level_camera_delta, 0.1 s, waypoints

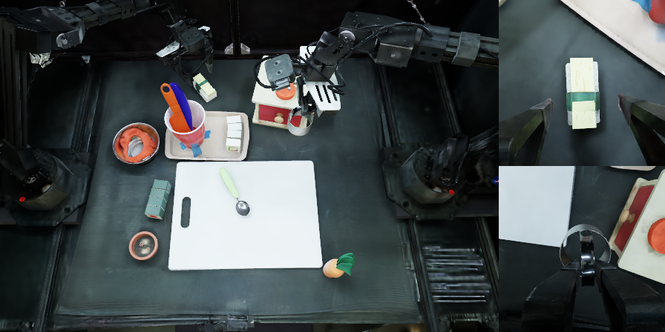R 116 632 415, -23 97 -4, -18 0 98, 11. L -139 780 620, 34 84 -43, -79 0 -62, 60. Camera 843, 0 91 40, 100 0 0

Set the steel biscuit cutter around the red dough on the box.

R487472565502513504489 L500501501501499500500
